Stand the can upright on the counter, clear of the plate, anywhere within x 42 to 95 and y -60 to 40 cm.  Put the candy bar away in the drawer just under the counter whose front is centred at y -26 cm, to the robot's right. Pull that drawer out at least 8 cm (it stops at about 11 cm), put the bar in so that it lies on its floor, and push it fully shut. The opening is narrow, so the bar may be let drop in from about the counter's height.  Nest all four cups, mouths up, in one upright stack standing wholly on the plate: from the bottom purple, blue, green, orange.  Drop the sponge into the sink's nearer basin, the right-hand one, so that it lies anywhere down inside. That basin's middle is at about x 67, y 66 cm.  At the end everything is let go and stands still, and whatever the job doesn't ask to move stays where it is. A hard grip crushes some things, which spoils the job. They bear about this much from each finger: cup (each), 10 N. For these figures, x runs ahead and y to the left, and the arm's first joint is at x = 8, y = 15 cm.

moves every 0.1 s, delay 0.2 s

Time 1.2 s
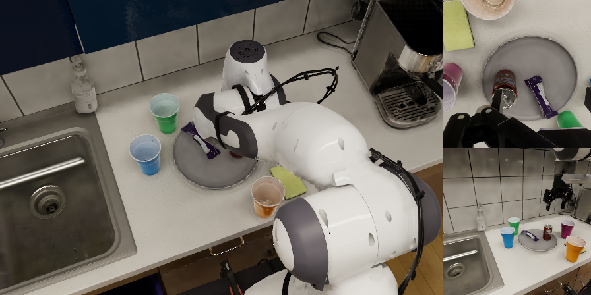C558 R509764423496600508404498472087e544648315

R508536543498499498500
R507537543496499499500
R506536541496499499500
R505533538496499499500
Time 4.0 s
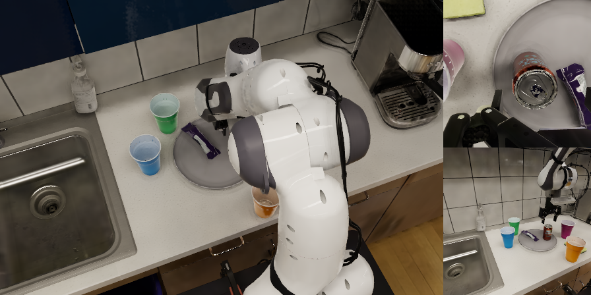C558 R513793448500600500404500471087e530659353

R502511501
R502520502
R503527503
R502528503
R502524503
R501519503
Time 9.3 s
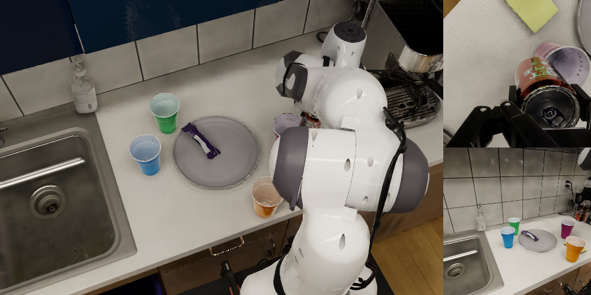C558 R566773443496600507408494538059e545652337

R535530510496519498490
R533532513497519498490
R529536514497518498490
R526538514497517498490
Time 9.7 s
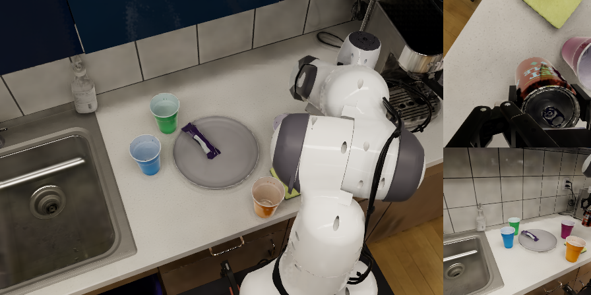C558 R576781442497600503414496551059e546654344

R523538514498516498490
R517527513498512498490
R513523513499509498490
R509519513500508498490
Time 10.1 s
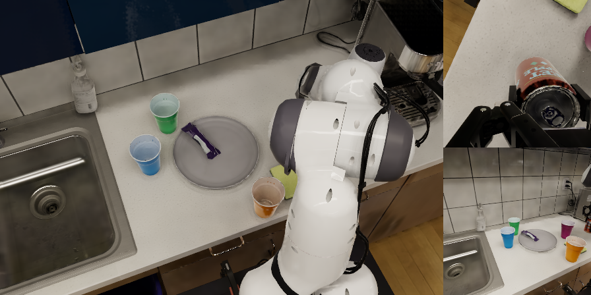C558 R583795443498600500423498564059e546659355

R507517512500507498490
R505514510500506499490
R503511510500505499490
R502509510501504499490
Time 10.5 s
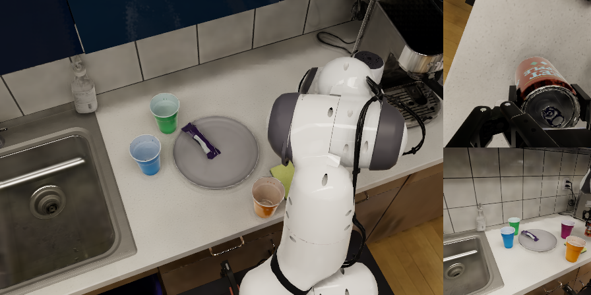C558 R585801444499600499426500567059e546663361

R501507510501503500490
R500504509501503500490
R500503509
R501503509
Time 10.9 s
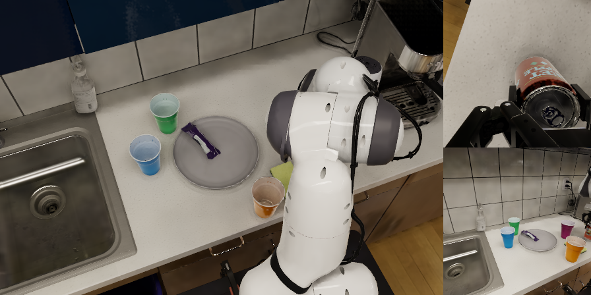C558 R586806444500600499427500568059e546665364

R501504509
R500503509
R500500508
R500499508
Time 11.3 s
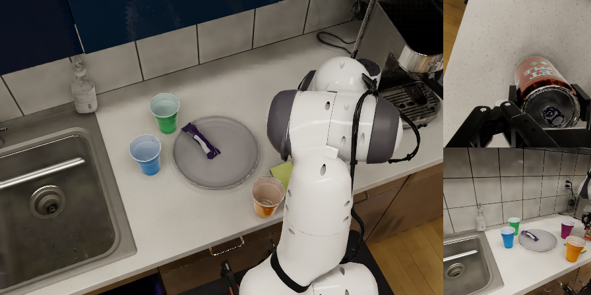C558 R586808444500600499428500569059e546666365

R500499507
R500499507
R500499507500501500521
R500499507500501500521
R500499505500501500521
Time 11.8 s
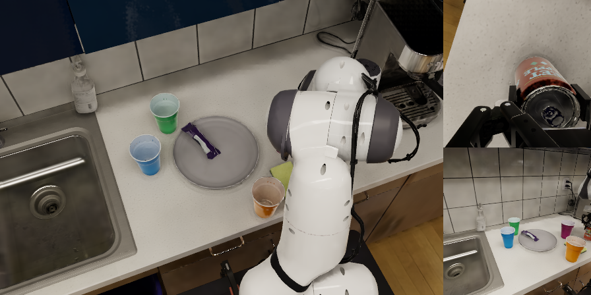C558 R586808445500600500428500569059e546666365

R500500502500501500514
R499501499499501500506
R499501497
R499501497
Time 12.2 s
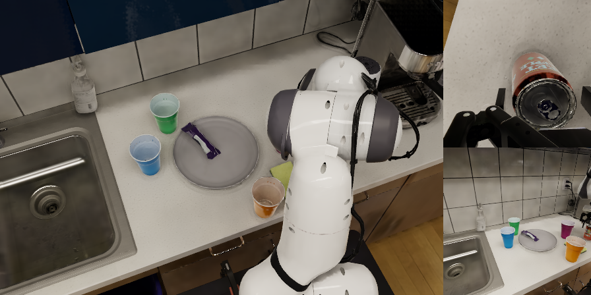C558 R586807447500600501428500569080e546667366

R499500498
R499500498
R499499498
hold
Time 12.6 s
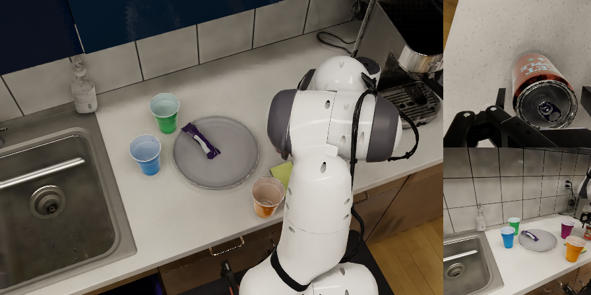C558 R586808447500600500428500570080e546667366

hold
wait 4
R500486500
R500473499
R500466499502501501500
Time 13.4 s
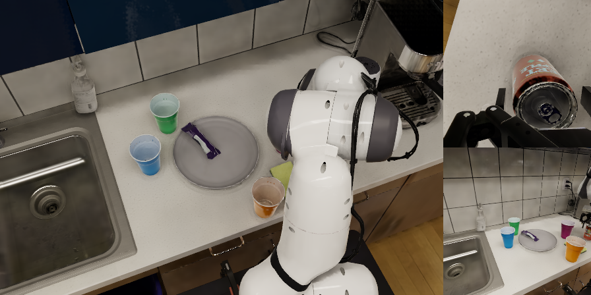C558 R586808447500600500428500570080e546666365

R500463497504501503500
R504461490509503508500
R507460483513504514500
R513466470516505518500
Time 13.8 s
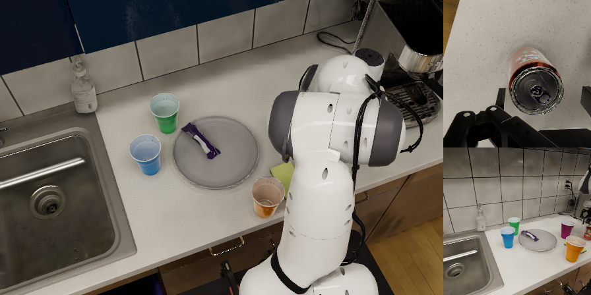C558 R586800448499600502429498570080e547664362

R518471461518504519500
R521484456517504518460
R521495454516503516460
R520503457515503514460
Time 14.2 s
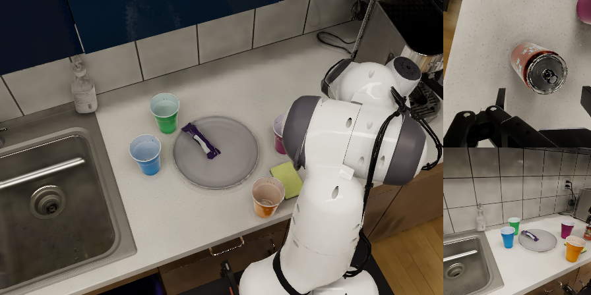C558 R592791443484597516436477573079e552659353

R519512461514503513460
R518519465514503512468
R519523468513503511477
R520531472512503510486
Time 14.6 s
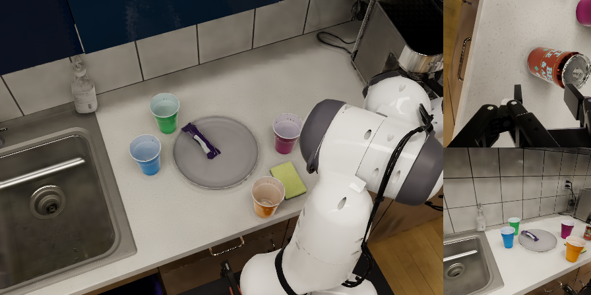C558 R600792430469590530445457572045e557657347

R521538474512504509495
R522542477511504508500
R522546480511504508500
R523547484510503507500
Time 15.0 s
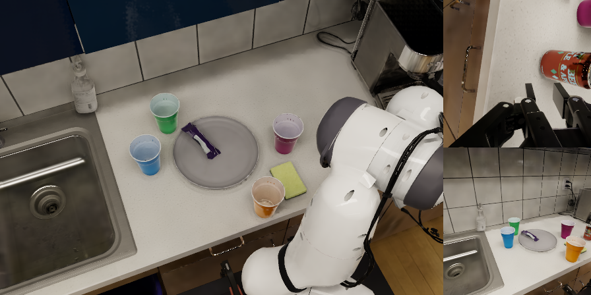C558 R605801420459581543456441568026e565660350

R524549487510504507500
R523551490510504507500
R522553492510504506500
R521555493509504506500
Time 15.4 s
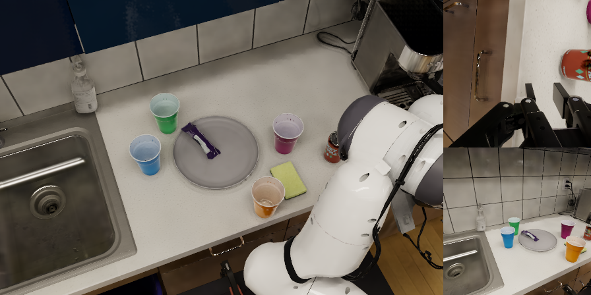C558 R609813414452572551465431564026e576669356

R519556496509503505500
R518557499509503505500
R517558501508504504500
R514556504507504503500
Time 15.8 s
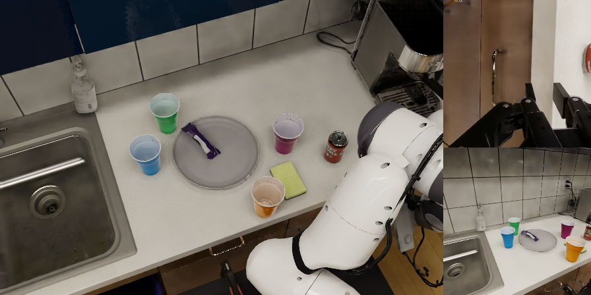C558 R612824411449564557472425559026e586680360

R511552507507503502500
R509546508506503501500
R509539508505502500500
R509532507504502500500
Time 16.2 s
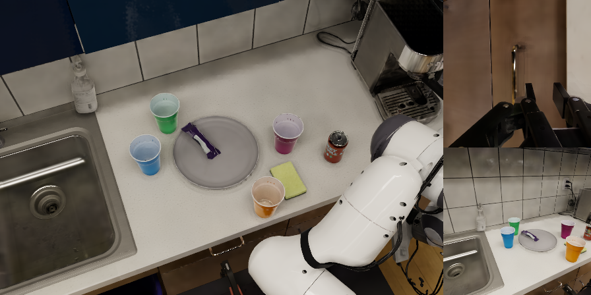C558 R613840412446557562479419555026e596694364

R509524505503502499500
R507519505503503498500
R505516504503503498500
R503515504502503497500
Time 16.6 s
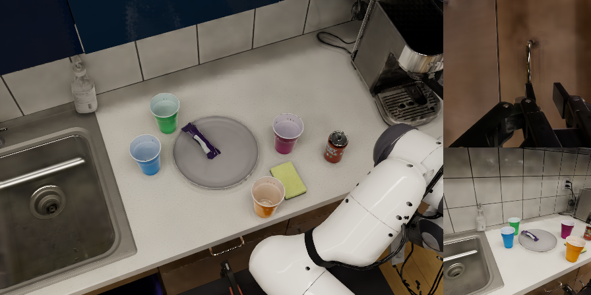C558 R614846414444554563481418554026e599702365

R503515504502503497500
R502515504502503497500
R502516503502502497500
R503515502501502497500
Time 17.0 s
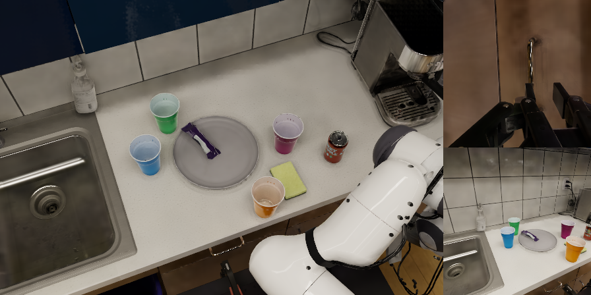C558 R613848416444553564482417553026e599704366

R505513500501502497500
R506512498501503496500
R506510498501503496500
R506510497501503496500
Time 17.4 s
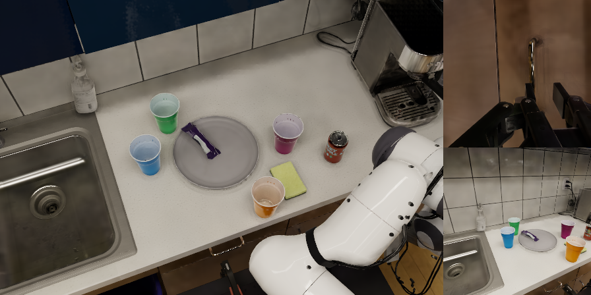C558 R612849417444553564482417552026e600706366

R506510497501502496500
R505509496500502497500
R503507497
R502504499
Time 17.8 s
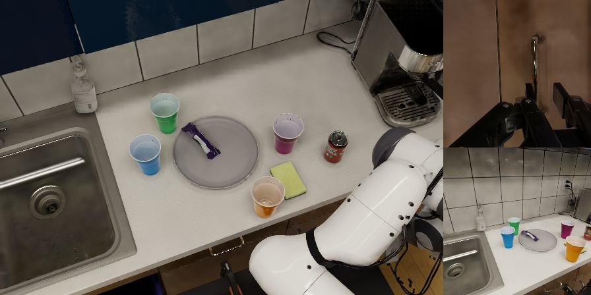C558 R613850417446553565481417552026e600706366

hold
hold
hold
hold
